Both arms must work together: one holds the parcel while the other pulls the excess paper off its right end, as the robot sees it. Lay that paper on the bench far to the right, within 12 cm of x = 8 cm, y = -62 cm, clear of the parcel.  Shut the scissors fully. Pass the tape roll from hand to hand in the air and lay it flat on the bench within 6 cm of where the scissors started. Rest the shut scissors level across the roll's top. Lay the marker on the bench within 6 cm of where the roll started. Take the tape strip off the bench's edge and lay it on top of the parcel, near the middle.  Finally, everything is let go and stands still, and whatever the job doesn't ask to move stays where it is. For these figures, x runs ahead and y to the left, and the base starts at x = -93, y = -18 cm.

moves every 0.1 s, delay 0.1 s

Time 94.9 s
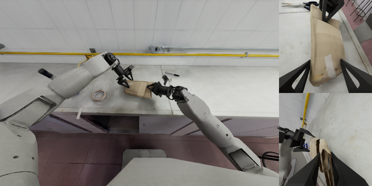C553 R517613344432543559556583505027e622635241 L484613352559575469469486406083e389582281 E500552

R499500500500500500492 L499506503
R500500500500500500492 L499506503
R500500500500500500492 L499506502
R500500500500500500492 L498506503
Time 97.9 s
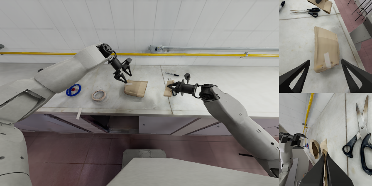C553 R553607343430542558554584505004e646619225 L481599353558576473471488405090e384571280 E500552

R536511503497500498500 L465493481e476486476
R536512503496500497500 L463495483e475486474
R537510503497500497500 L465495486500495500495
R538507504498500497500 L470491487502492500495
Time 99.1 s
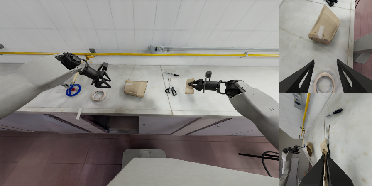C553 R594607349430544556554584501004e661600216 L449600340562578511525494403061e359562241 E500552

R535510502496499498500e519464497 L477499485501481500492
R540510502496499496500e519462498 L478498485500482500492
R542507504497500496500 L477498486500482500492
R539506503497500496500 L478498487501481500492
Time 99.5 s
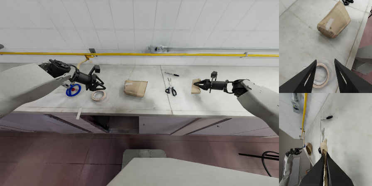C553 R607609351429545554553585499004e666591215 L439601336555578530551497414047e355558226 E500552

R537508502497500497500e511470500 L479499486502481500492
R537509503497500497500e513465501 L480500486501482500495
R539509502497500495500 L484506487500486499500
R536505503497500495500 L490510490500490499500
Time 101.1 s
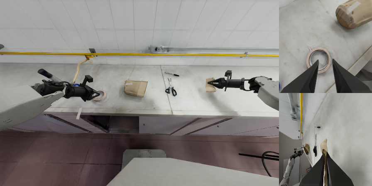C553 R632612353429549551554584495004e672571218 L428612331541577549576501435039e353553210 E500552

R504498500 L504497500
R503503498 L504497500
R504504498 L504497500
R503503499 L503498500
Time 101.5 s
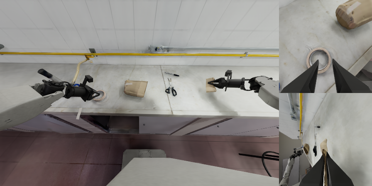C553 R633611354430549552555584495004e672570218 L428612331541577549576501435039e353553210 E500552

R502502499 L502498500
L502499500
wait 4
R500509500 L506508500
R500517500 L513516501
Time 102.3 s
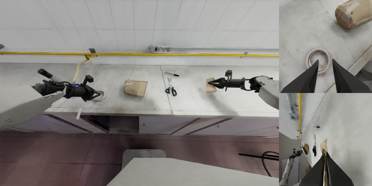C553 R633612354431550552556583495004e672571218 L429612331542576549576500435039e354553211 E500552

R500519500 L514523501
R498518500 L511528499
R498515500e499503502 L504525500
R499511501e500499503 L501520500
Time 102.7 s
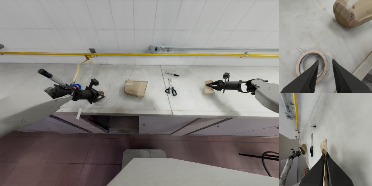C553 R633620353430550551555583494004e671574218 L434622331543576548575499434039e354556215 E500552

R501505502 L498514501501500501495
R502498504 L498510501501500501495
R501499503501500500536 L498506501500500500492
R500499502501500501536 L498503501500500500492
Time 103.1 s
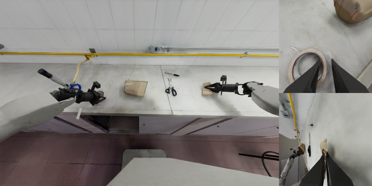C553 R634622353431551551556583494016e671574218 L434626331543576549575500434030e354557216 E500552

R499499502501500501523 L498501501500499501492
R498500501501500501505 L499501500500500501492
Re501498501 L500501500500500501492
L499501500500500500492
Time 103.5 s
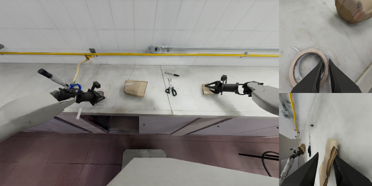C553 R633622353430550551555583495039e671574219 L433626331543576549575500434017e354557216 E500552

L500501499500500500493
L500501499500500500495
L500501499500500500495
R508493495 L499486500500500500506
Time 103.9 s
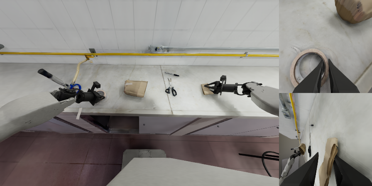C553 R633623353430549551555583495039e671572218 L433626331543576549575500434016e354556215 E500552

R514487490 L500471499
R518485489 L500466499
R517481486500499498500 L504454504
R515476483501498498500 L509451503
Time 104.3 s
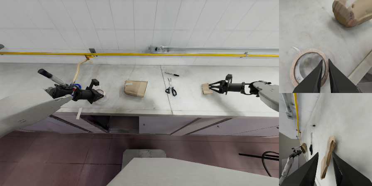C553 R639616350430548552555584496039e673562217 L434616331542577547576499434016e354555215 E500552

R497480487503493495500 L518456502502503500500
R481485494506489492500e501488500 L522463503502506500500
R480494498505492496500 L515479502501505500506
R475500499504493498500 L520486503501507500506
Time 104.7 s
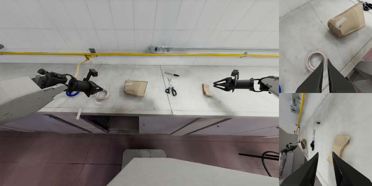C553 R634605348428549548560579510039e674554216 L441600332545576547572500431010e354555217 E500552

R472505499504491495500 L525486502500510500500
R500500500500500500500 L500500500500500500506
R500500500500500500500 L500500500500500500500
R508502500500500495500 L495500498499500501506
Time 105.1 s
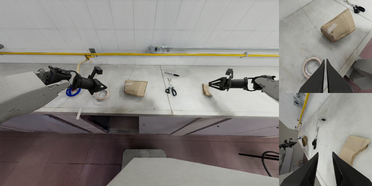C553 R632609347428553545564576513039e674558217 L445599331547577544568500427003e354556221 E500552

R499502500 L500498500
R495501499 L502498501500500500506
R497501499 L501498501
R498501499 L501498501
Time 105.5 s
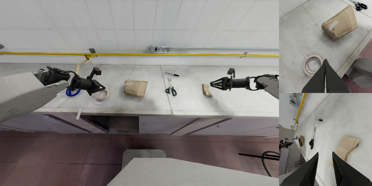C553 R631608347429554545566574514039e674557216 L445600331547578542568499426000e354556221 E500552

R499502499 L501498501
hold
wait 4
L495511501501498500538
L490521502501495499538
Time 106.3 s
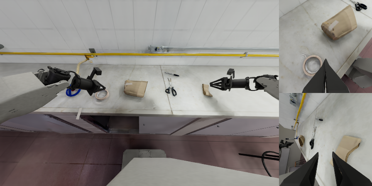C553 R631609347429554545565575514039e674557216 L445600332547577544568500427013e354556220 E500552

L488527502501494499525
L486531500499494500506
L487528502500494500500
L490527502500495500500
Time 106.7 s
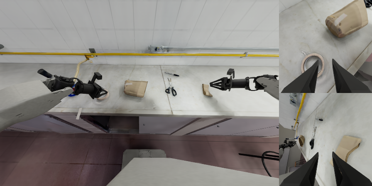C553 R631609347429554545565575514039e674557216 L441611333544576548574500432038e354556219 E500552

L494517500
L496516499
L497517500
L497517501
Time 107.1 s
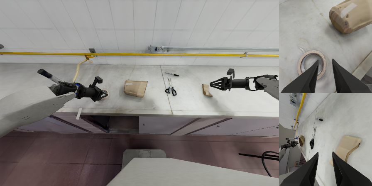C553 R631609347429554545565575514039e674557216 L439617333543576549575500434038e354557219 E500552

L499513500
L500510500
L500509500
L499509501
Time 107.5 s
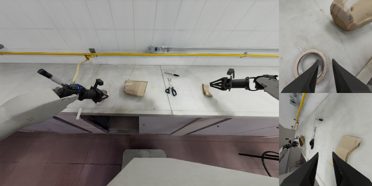C553 R631609347429554545565575514039e674557216 L439621333543576549575500434038e354558219 E500552

L499510500
L499507500
L499507500500500500495
L499507501500500500495
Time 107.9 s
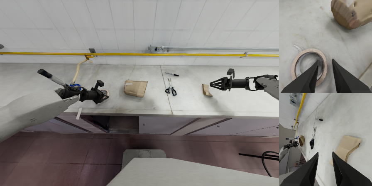C553 R631609347429554545565575514039e674557216 L439624333543576549575500434036e354559220 E500552

L499506500500500500493
L500503500500500500492
L500501500501500501492
L499501500501500501492
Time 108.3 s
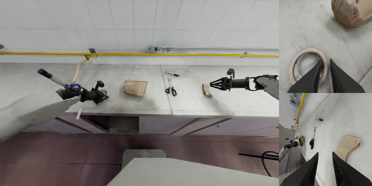C553 R631609347429554545565575514039e674557216 L439625333542576549576500435023e354559220 E500552

L500501500500500500492
L500501500500500500492
L500501499500500500493
L500501499500500500495
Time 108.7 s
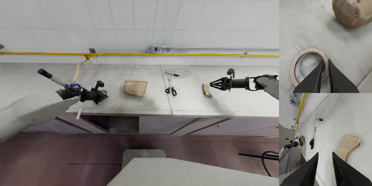C553 R631609347429554545565575514039e674557216 L438625333542576549576501435016e354559220 E500552

L500501499500500500495
L500501499500500500506
hold
hold
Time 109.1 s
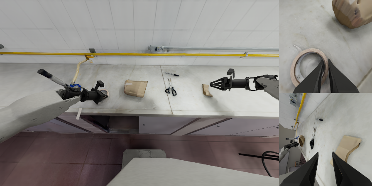C553 R631609347429554545565575514039e674558217 L439625333542576550576501435015e354559220 E500552

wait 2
R487497501503496498500 L500491500
R475494502505492496500 L500481500
R470493502505491497500 L501468500
R474493503505492498500 L500459502
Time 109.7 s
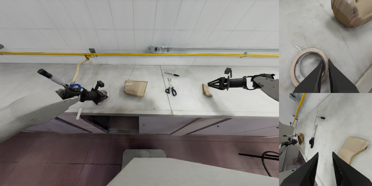C553 R624608347427555542567571523039e673563218 L439623332542578547576499435015e354558219 E500552

R478494502505493497500 L499454505
R486494502503496498500e499501505 L499470503
R485494501503496498500e500498506 L506473502
R485491503505495496500 L513468501500501500500
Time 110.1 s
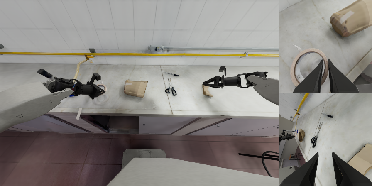C553 R617609347426556537567568530039e672570220 L439610333542577548576499435015e354556219 E500552

R482485505506494496500 L519463502
R473486505506492497500 L525464506503508499500
R468491503506490496500e495511515 L532474504502514499500
R466491503507489496500e495508517 L535483504501515500500
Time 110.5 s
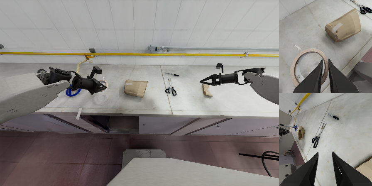C553 R608605349426557535567561542039e670573224 L448598332547577544569500427015e355557224 E500552

R467486504509489494500 L536488506501514500500
R465481506510488494500 L538491505501513500500
R462482505508489496500 L538493505502512499500
R466488505507490495500 L538494505502512499500
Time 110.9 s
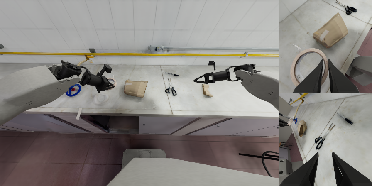C553 R595601350425559529563552557039e668577231 L462597333554577534554499416015e358560236 E500552

R466486506508489494500 L537494505501512500500
R464485505509488494500 L537494505501512500500
R463482505509488494500 L539494504501512499500
R464484505508489495500 L538495504501512499500
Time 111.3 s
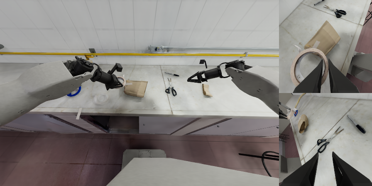C553 R583599351426563524558541571039e665578239 L476596334559577525540500408015e362564249 E500552

R467485505508490495500 L538494504501512499500
R467486505508490495500 L538493505502512499500
R467488503507490495500e491494525 L538493505502512500500
R468489503507490495500e491491525 L538493505501512500500
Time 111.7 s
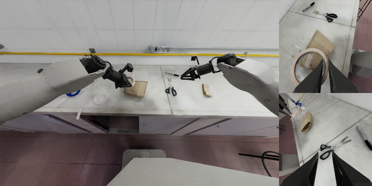C553 R570596352428567519550531581039e662579249 L490597334562577515524500403015e369566262 E500552

R468486504508489495500 L539492504501512499500e521492536
R466482506510489495500 L539492504502512499500e522489535
R464484505509489495500 L538489505502512499500
R466488503507490495500e488487527 L539488507503512499500
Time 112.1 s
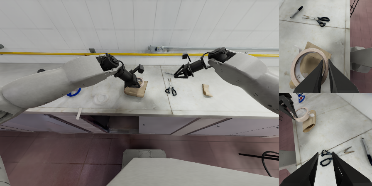C553 R558592353431571516539518590039e657576259 L504598334564577504508498400015e378565274 E500552

R467490504507490495500e488484526 L539491505502512499500
R470486505508490496500 L536493503501511500500
R473483506508491496500 L530495503501509500500e523486525
R477487504506494497500 L524493503501508499500e518485520
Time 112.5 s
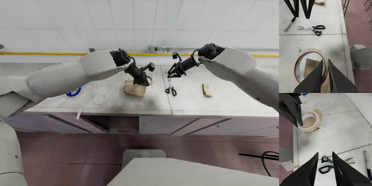C553 R546589354434574513528508596039e653573267 L517597335564577495493499400015e387563285 E500552

R488495502503497498500e497486509 L514490503501505499500
R492498501502497499500e499485506 L512489505502503499500
R493496502502497499500 L512493503502503500500
R493489505504498499500 L512495503501504500500
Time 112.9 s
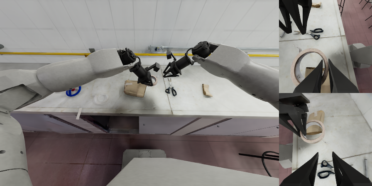C553 R542589354435575511523506597039e651569272 L521596336563577492488500401015e391560289 E500552

R492493504503498499500 L513494500501504499500e509488509
R492497501502497499500e498488506 L511494502501503499500e508487508
R493498501502497499500e499485505 L508492503501503500500
R494493503503498499500 L509490504502503500500
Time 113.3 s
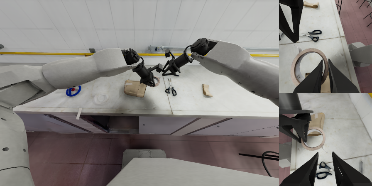C553 R539590354437577510519503598039e649566274 L525597336563577488483499401015e394558292 E500552

R495490504503499500500 L509492502502502499500
R496496502 L507494501
R498499501e500495501 L503496501
Re501495500 L501495502
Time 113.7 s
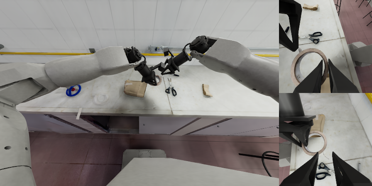C553 R537587355436576511518501598039e649564275 L527596336563577488482500402015e396557294 E500552

R501499502 L501495502
R502497502 L502495501
R502498502 L501495502
L501496501
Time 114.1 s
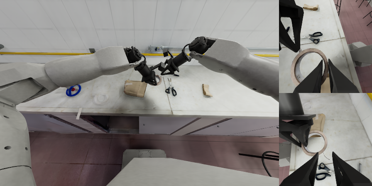C553 R537587355437576511517500598039e649563276 L527596336563577488482500402015e396557294 E500552

L501498501
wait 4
R492504502
R483509504
R479512503
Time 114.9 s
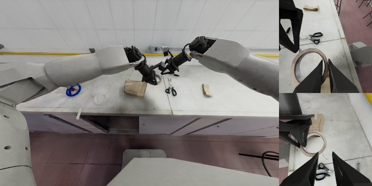C553 R536587357437576514519499598039e648563276 L527595336563577488481501402015e396557294 E500552

R478511500
R482511499e492495510
R490507500e497489506
R494502501
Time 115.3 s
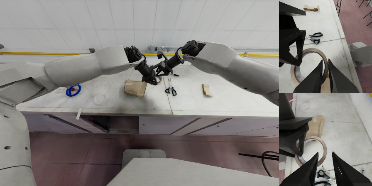C553 R529594356437577510518502598039e645564280 L527595336563577488481500402015e396557294 E500552

R493497503
R491503501
R490506499e496493505
R493506498e498490504
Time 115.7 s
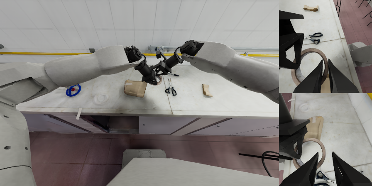C553 R527593358436576512519500598039e644562281 L527595336563577488481500402015e396557294 E500552

R495504500
R493498503
R494501500501499500461
R495502498500499500460e498496503
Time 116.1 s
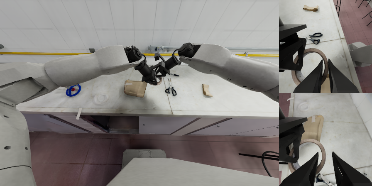C553 R526594358436576512518500598024e644560282 L527595336563577488481500402015e396557294 E500552

R497501499500500499476
R498500499500500499487 L500500498
R498501499500499499487
R498501499500499500487
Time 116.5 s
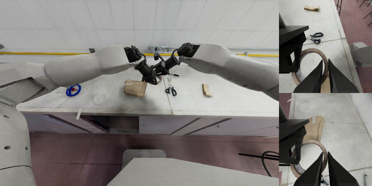C553 R526594358436576512519500598014e643559282 L527595337563577489482501402015e396557294 E500552

R498501499
R499502499
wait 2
L500501500500501501526
L500501500500500501526
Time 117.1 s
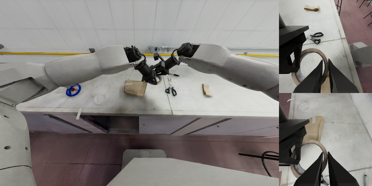C553 R525594358436576512518500598014e643559282 L527595336563577487481500402025e396557294 E500552

L501499502501499500515
hold
L499502501
hold
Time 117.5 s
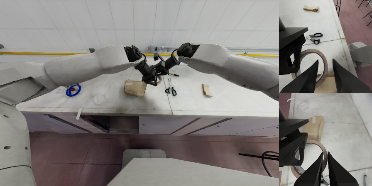C553 R525594358436576512518500598014e644559282 L527595336563577488481500402040e395556293 E500552

hold
R507504499 L488492502
R513509497 L476483504
R526508501 L478485505
R537506506500502499490 L485489507
R541503509500503499490 L492495503500501500525
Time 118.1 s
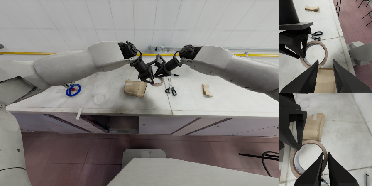C553 R532597358436576511517500599014e647559279 L521589338563577490482501402040e392554291 E500552

R541501509 L495496500500502500525
R540500509 L504500503503508502513
R540500510501503500490 L512502507506515503500
R540500509 L520502509508518504500
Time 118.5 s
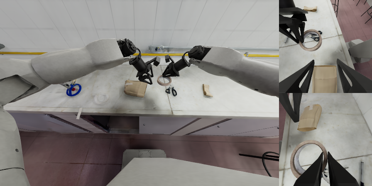C553 R547598361437576512519500598014e652559272 L521590340560579485471504404064e395552293 E500552

R540501507 L524501505508518504500
R541501508 L522501505508518504500e530502520
R540500509500503500490 L520502506507518504500e530506519
R540501509 L520505507506518503500
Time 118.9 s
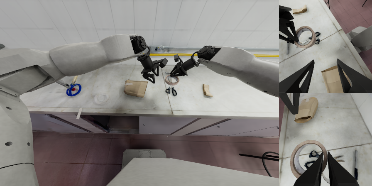C553 R561599363437576513520501598014e656558266 L529589342551584481447513416064e406549301 E500552

R540501508 L519509505506518504500
R540501508 L520506506507518504500
R540500508501502500490 L521502506507518504500e532502515
R540500508e507506487 L521500507508518504500e533504514
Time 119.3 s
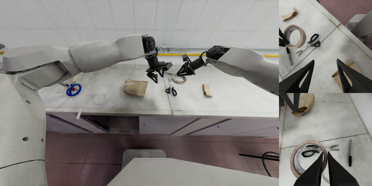C553 R576600366437576514521500598014e659558262 L535593345540589477427515434064e418549307 E500552

R540501507500503500490e506507489 L522503506507518503500
R539505507499503500490 L520508505506518504500
R539510504 L519508505507518505500
R539506506 L520503506507518504500
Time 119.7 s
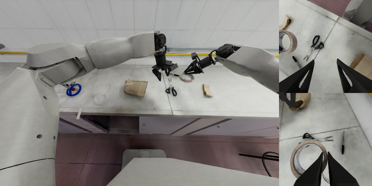C553 R591600369437577515523500597014e661559258 L543595348530593477412517456064e430549311 E500552

R539502507500502500490 L520501506507518504500
R540501507 L520501508508518504500
R540502506500503500490 L520502507508518504500
R540502507 L519504506507518504500
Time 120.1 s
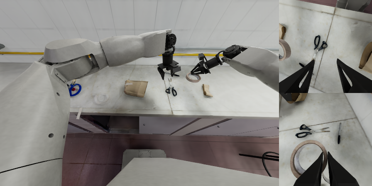C553 R605601371437576516525500597014e662559257 L550595351520596481403517482064e442547314 E500552

R539502506 L519505506507518505500
R525501504 L519504507508518505500
R509501501e500505498 L520503506508518504500
Re500505499 L519503505507518504500
